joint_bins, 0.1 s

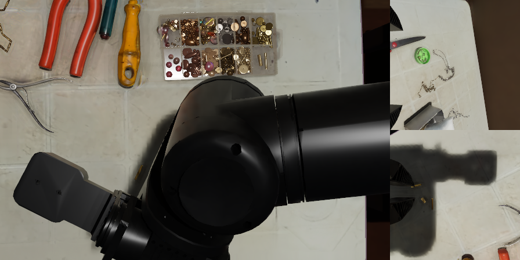R joints -81 -22 105 -115 -140 56 -66, 221 -16 49, 1 1 -100, 91 -42 0, 16. L joints -1 9 16 -135 -34 70 -63, 471 339 155, 79 -21 -58, -27 -96 -2, 94. Camera 311 -3 727, -1 -9 -100, 0 -100 9

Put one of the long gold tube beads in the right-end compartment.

128 130 128 131 131 133 132 45 128 128 128 128 128 128 128 255
